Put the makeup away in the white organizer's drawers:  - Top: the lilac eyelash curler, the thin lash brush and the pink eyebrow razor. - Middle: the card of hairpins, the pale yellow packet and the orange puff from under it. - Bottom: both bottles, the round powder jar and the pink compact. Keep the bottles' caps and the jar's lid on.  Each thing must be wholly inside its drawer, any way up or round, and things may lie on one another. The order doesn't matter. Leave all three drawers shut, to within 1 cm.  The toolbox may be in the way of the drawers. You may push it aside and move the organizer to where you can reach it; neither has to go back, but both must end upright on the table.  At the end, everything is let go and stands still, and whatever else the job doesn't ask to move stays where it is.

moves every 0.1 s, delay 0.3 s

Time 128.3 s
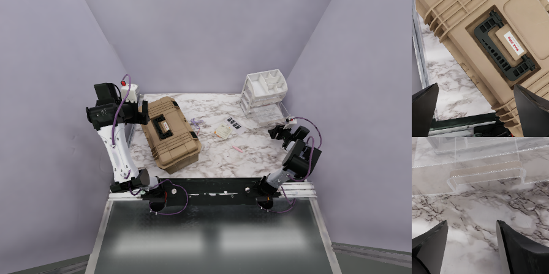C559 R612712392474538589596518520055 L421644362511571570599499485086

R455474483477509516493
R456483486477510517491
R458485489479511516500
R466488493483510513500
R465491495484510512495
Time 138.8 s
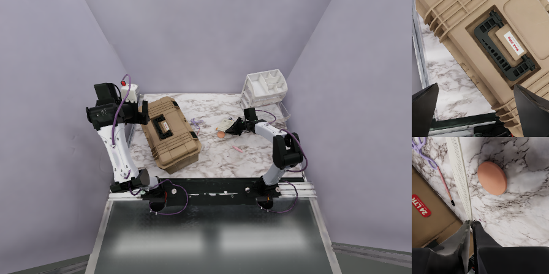C559 R534715387445574538561567458003 L421644362511571570599499485086

R533440487492513499497
R538437491495515499497
R541437492496517499497
R546444493496520499497
R550450494496522499497
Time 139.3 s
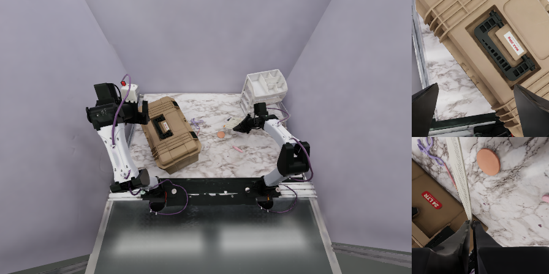C559 R546696385450577541556564447003 L421644362511571570599499485086

R550463494497522499497
R547472495498520499497
R543478496499518499497
R542482503500517499497
R543484509502516499497
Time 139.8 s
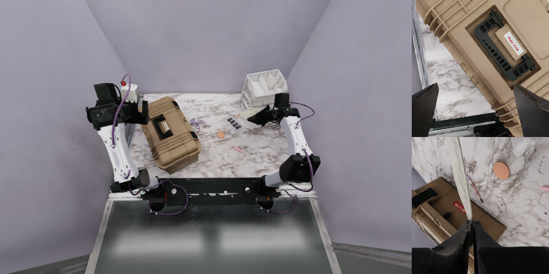C559 R565677386462575554542567439003 L421644362511571570599499485086

R544485512503515499497
R531490509501511499497
R531497514501510499497
R532503518500510499497
R541507523500512499497
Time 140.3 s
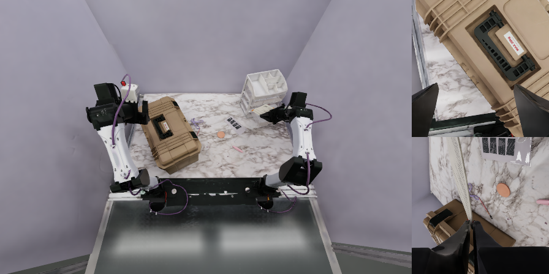C559 R581671389473572563532569435003 L421644362511571570599499485086

R535504521500510499497
R535504522501510499497
R535505522501509499497
R542507524501511499497
R535507521500510499497
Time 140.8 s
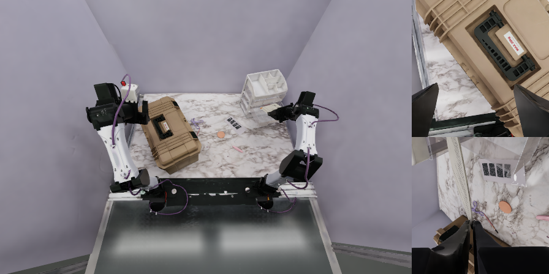C559 R592674394479573565525568431003 L421644362511571570599499485086

R534506523502509498497
R534505526504508497497
R541504531506510497497
R534503526504509497497
R525513524503508498497
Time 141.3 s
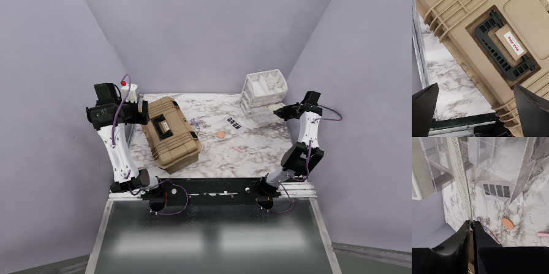C559 R604678400485573567520568430003 L421644362511571570599499485086

R516521522502507499497
R509531526502506500497
R503542526499505501497
R500540522498504501497
R496534517497503501497
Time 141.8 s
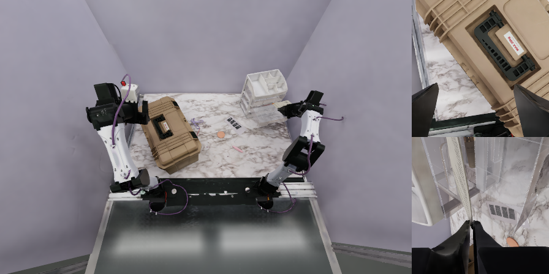C559 R612682408491569572518572433003 L421644362511571570599499485086

R495526512498502501497
R496523509497502501497
R496525507496502502497
R496525505495502502497
R496522504496502502497
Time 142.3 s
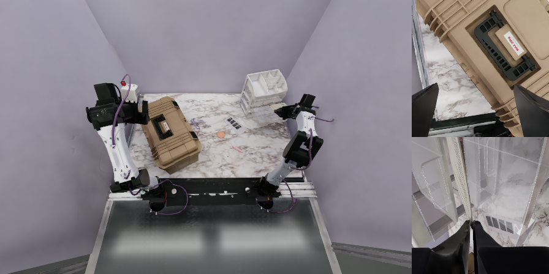C559 R612693413491570570517571432003 L421644362511571570599499485086

R497522500495502502497
R497525498493503503497
R497527496492503504497
R497529495491503504497
R496531494491503504497
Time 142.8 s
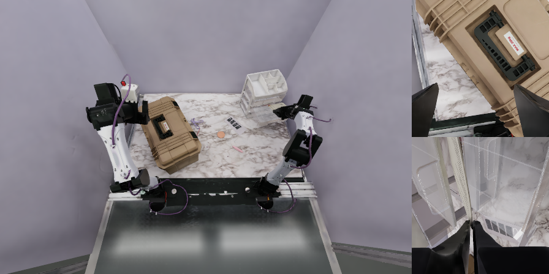C559 R611695415490570571518572433003 L421644362511571570599499485086

R496530493490503504497
R495530493490503504497
R495529492489503505497
R495529492489503505497
R496529492489503505497
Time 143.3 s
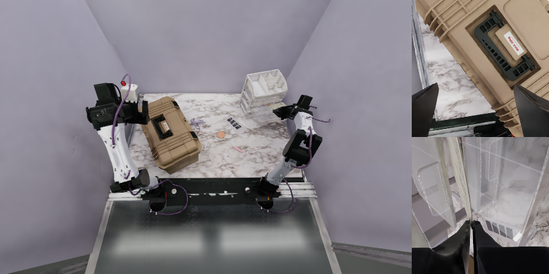C559 R611696416490569572518572433003 L421644362511571570599499485086

R495529492489503505497
R495527492490503505497
R497524491490504504497
R498518490492503503497
R500511492494503502496
R501506493496502501496
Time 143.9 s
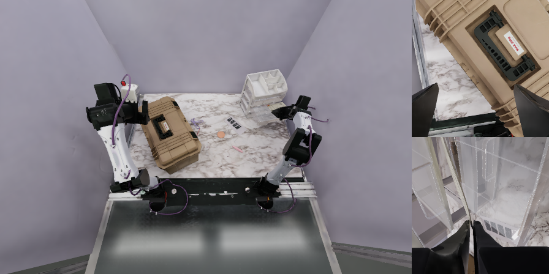C559 R610700416488571570517571431004 L421644362511571570599499485086

R502503495497502500496
R502502497
R502501497
R502500498
R502500499
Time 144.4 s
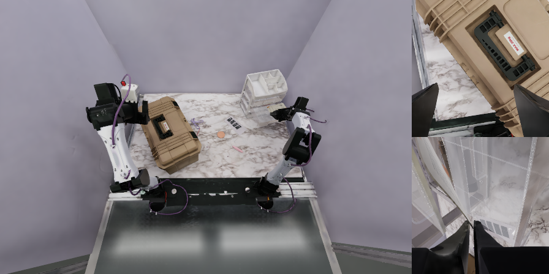C559 R609702414488573567515568428004 L421644362511571570599499485086

R502499500
R502498501
R502498501
R502498501
R501497501
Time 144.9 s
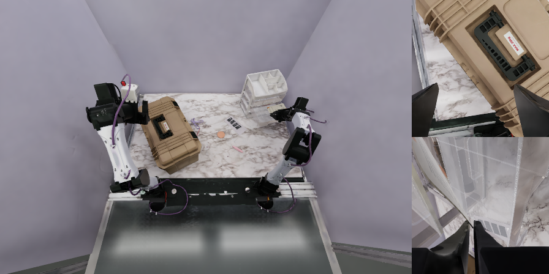C559 R609703414488575565514566427004 L421644362511571570599499485086

R502497501
R501497501
R501498501
R501498501
R499495498500500500496
R498493495499500501496
R496490493
R495486493499501501496
R493481494501502500496
R490478496503502499496
R485479498504501499496
R482481499505499499496
R480481502506497500496
R484479506508496499496
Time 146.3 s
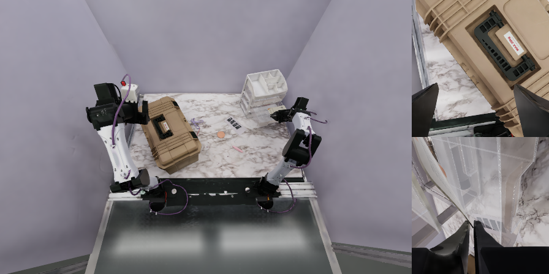C559 R608702410492578562510563423004 L421644362511571570599499485086

R486471512512494498497
R485471511512493498497
R483470511512492498497
R481470511513491498497
R480470511513490498497
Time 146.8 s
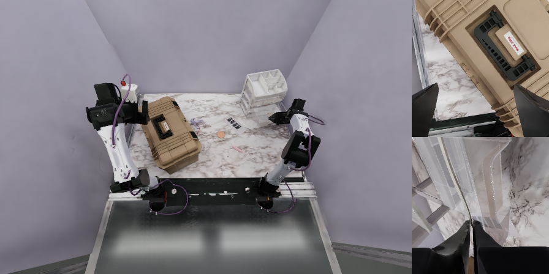C559 R606704406493581558506558419003 L421644362511571570599499485086

R482471511513491498497
R485471513513491498497
R488470514514492498497
R489471515514492499497
R489470515514492499497
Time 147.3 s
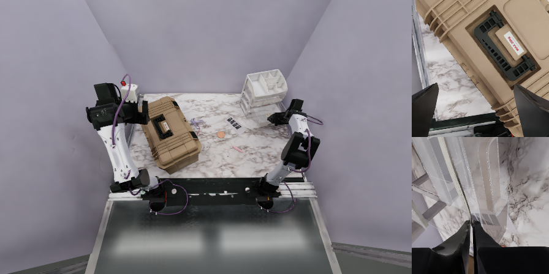C559 R603704405493582557507557418003 L421644362511571570599499485086

R489471515514491499497
R491472515513492498497
R494474515512493498497
R497480513510495498497
R500486511508497498497
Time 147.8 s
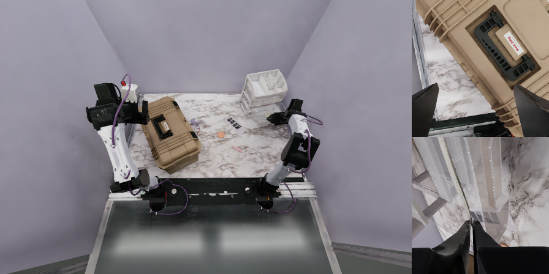C559 R601702405491580559508559420003 L421644362511571570599499485086

R502489509505498498497
R502492506503499499497
R502495503
R501499501
R501503499
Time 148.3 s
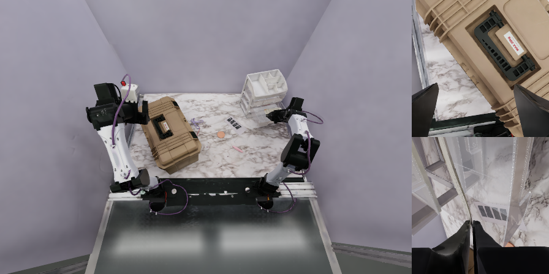C559 R600698408489575565513566426003 L421644362511571570599499485086

R501503499
R501503498
R500503499
R500503499
R500503499
R501503499
R500503499
R500503499
R500503499
R501503499
R501503499
R500502500
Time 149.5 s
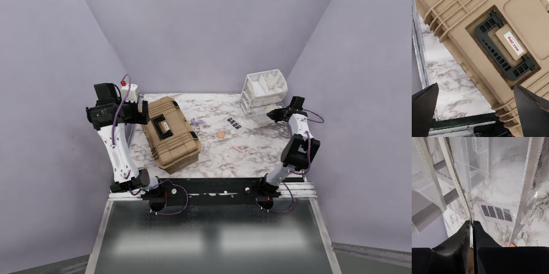C559 R600696409489574566513567427003 L421644362511571570599499485086

R500502500
R492504495498494503497
R484506490496488506497
R483509490495483510497
R486511493494481512497
R497511501495484511497
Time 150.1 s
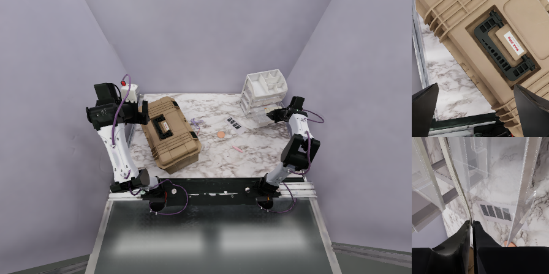C559 R599697408487575564514566426003 L421644362511571570599499485086

R504509505497488508497
R504506504499491506497
R503504503501494504497
R502503503501496503497
R504503505502497502497
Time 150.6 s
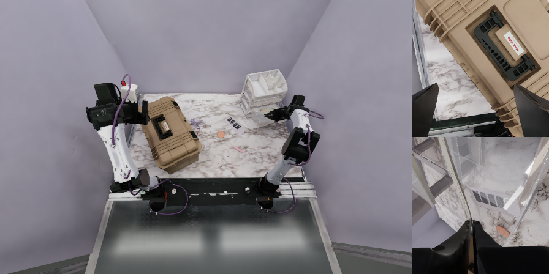C559 R598701410470577557519563425003 L421644362511571570599499485086

R505504506
R504503504
R502504501
R500505499500499502497
R499506498
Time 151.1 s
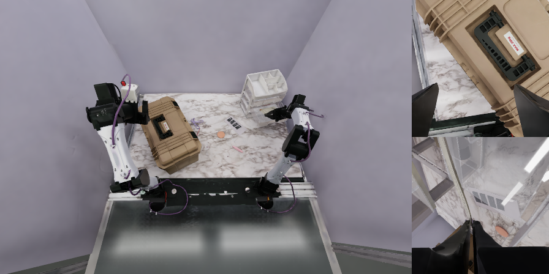C559 R599702412468576556521563425003 L421644362511571570599499485086

R499506498
R499507498
R499506498
R499507498
R499506498
R499507498
R499507498
R500506497
R501504498
hold
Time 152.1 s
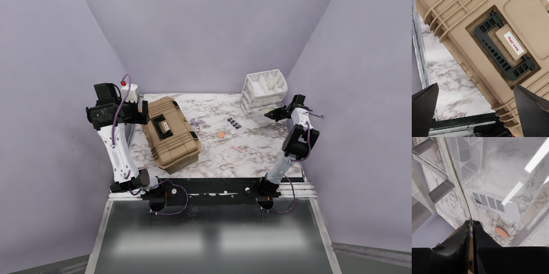C559 R599703412467576556520564426003 L421644362511571570599499485086

hold
hold
hold
R499500500499500500516
R499500500499500500516
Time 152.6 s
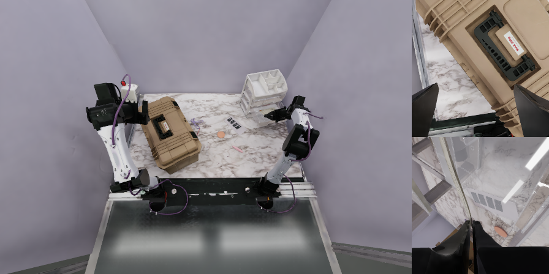C559 R599704412466576556520564426003 L421644362511571570599499485086

R499500500499500500515
hold
hold
hold
hold
R500495494499499501500
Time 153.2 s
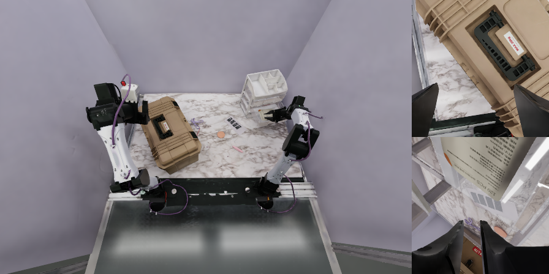C559 R599704412466576556520564426018 L421644362511571570599499485086

R501492489498499501500
R499487480494499503500
R498481472491499505500
R501463476497496500500
R503449479503493496500
R500445482510487490500
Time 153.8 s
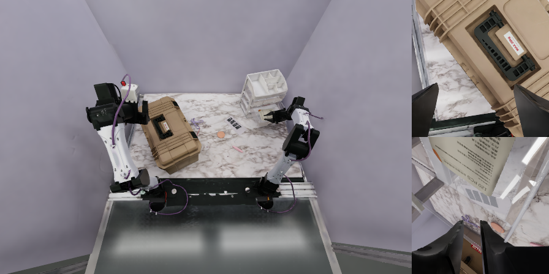C559 R598705408463578550519559422018 L421644362511571570599499485086

R495445480514483487500
R485457470512480486507
R478469463510478486507
R473477462508477486509
R471485461507477485500
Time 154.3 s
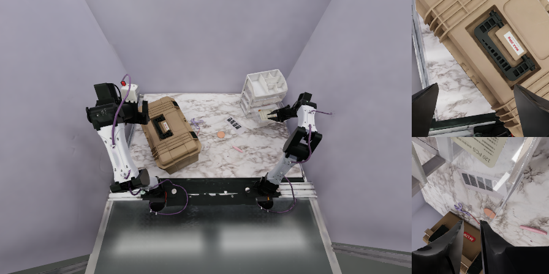C559 R599692402463579549534561428020 L421644362511571570599499485086

R470492467506477485507
R472497472505478484500
R472500480506479483508
R472503486506479483505
R471506494506479483509
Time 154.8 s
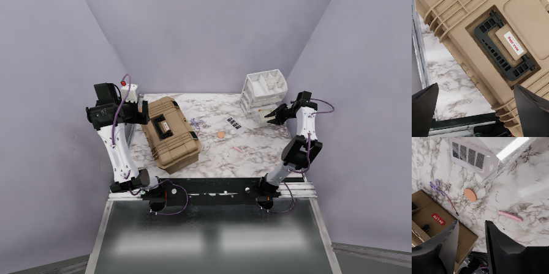C559 R590686392462579548558561445031 L421644362511571570599499485086

R471507502507480483505
R471510509508480483509
R470513515508479483505
R470517519508479483509
R470520523507478483506
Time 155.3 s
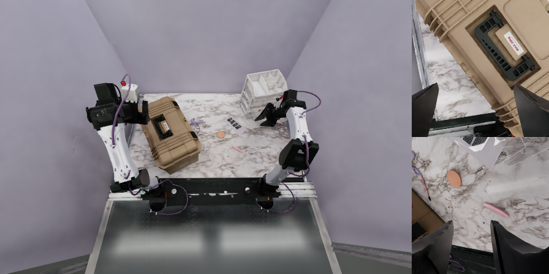C559 R575688388462583540581551471043 L421644362511571570599499485086

R470517527508478483509
R470512529510478484506
R470509530511478484509
R470510528510478484506
R471510529511478485508
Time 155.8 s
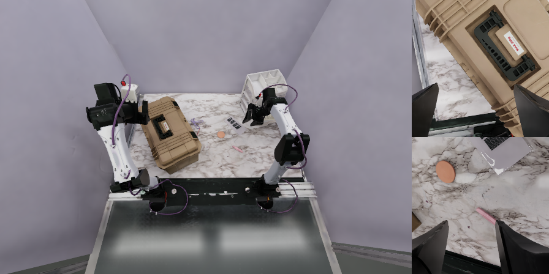C559 R560697393465588531593537500057 L421644362511571570599499485086

R472510529511477486505
R480511530513477486508
R485511533514476487505
R498515533515476487500
R506518534515476487500
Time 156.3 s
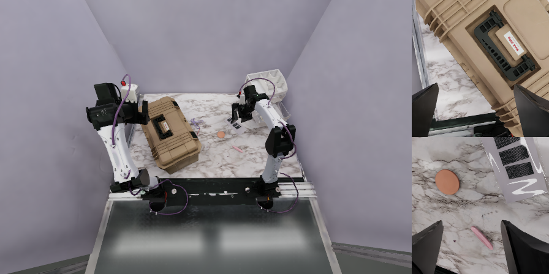C559 R546703401468591528592523531068 L421644362511571570599499485086

R518523533515480487500
R524524533514484488500
R525520529512489491500
R524524522508493492506
R519526516505495494506
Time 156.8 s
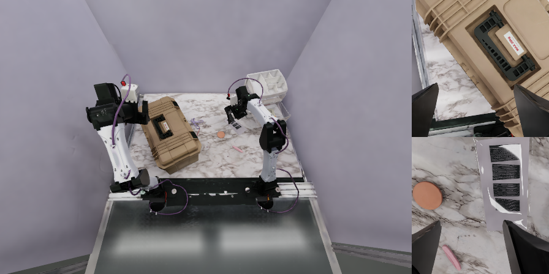C559 R545712409471591529581507558071 L421644362511571570599499485086

R513524512503497495505
R510522507501499496509
R509518504501500497509
R509515501500501497506
R509513500499502497500
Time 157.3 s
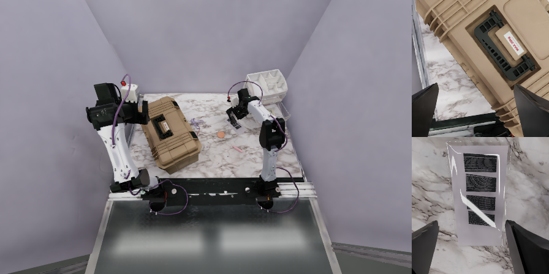C559 R550721414474591531577501564079 L421644362511571570599499485086

R509512501499502497500
R509513501499502497500
R509513500499502497500
R509512499499502497500
R508510500499502498500
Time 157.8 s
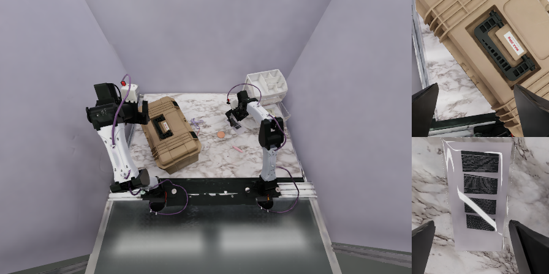C559 R551724413474592528576501565085 L421644362511571570599499485086

R508507501
R507506502
R507504502
R506503502
R506503502
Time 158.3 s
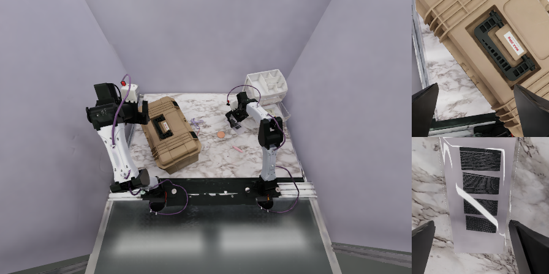C559 R551727412475593526576502565085 L421644362511571570599499485086

R506503502
R505503501
R503502501
hold
hold
hold
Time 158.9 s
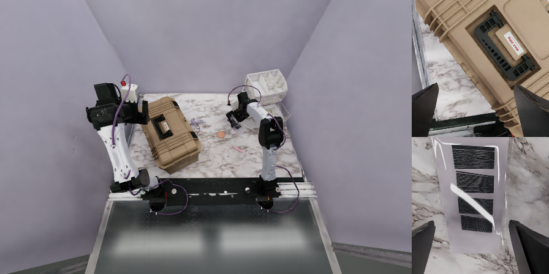C559 R553728413476593527577501563085 L421644362511571570599499485086

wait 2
R502503496498500498500
R504507492495501495500
R500513502497500496500
R494517512499499497500
R492517511
R493513508501499500500
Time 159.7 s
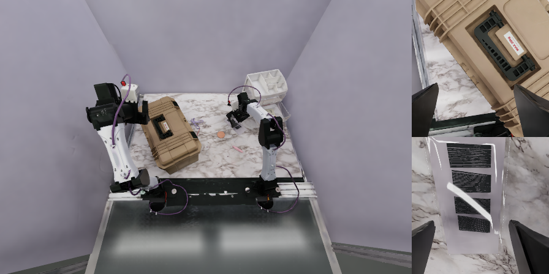C559 R555730412480594526578500563085 L421644362511571570599499486086

R496511500500499500500
R498514495498499499500
R497514495498499499476
R497514495498499499476
R497514495498499499482
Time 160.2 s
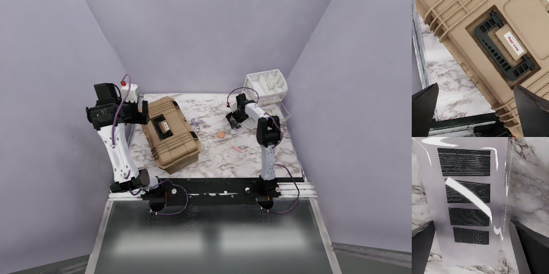C559 R554734414481595525578500563085 L421644362511571570599499486086

R497514494498499499488
R497514494498499499488
R497514494498499499488
R498506489495499499490
R499499485492499498490
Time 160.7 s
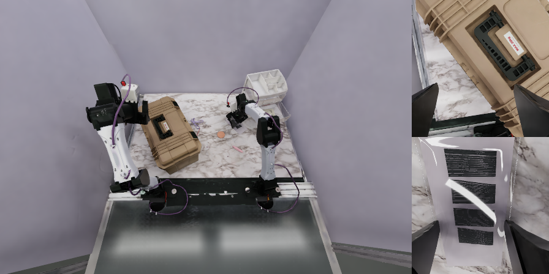C559 R554734414480595525578500563074 L421644362511571570599499486086

R501488477489499497490
R502478469486498496490
R501462484494499498490
R498448502504499500490
R496453509507499501490
R495461508507499502490
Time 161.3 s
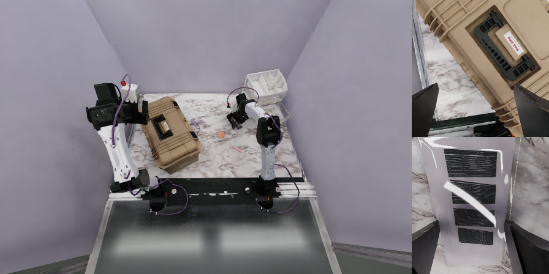C559 R555732411482597519578502563074 L421644362511571570599499486086

R496469502505499501490
R496473499504499501490
R496473500504499501490
R496473500504499501490
R496474501504499501490
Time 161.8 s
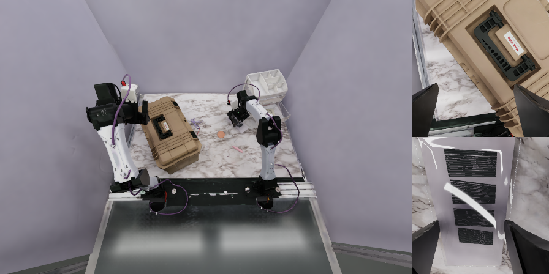C559 R555727412482596520578502563074 L421644362511571570599499486086

R497479502504499501490
R498489502
hold
R499507499
R499508499
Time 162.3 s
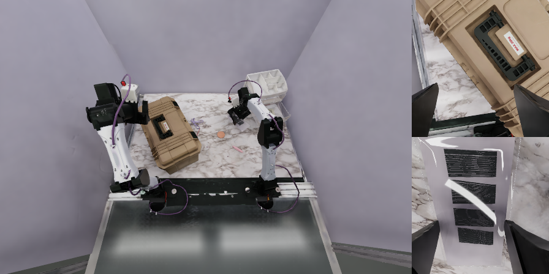C559 R555718413481595524578499563074 L421644362511571570599499486086

R499507499
R499507500
R500507500
R500507500
R500507500
R500507500
R500506500
R500504500
hold
